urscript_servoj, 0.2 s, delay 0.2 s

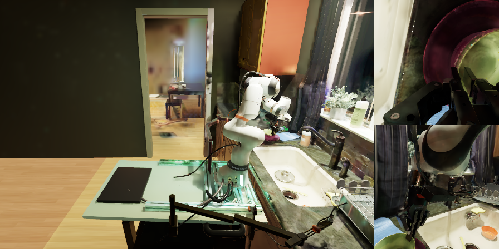R joints 54 22 -4 -113 21 142 16, 384 514 69, -8 22 -97, -31 92 23, 13. Camera -285 -1168 781, -4 93 -36, 100 5 0
servoj([0.9494, 0.3870, -0.0747, -1.9805, 0.3579, 2.4709, 0.2766])
rq_move(218)

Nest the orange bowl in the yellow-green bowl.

servoj([0.9373, 0.3701, -0.0637, -1.9980, 0.3507, 2.4726, 0.2793])
rq_move(184)
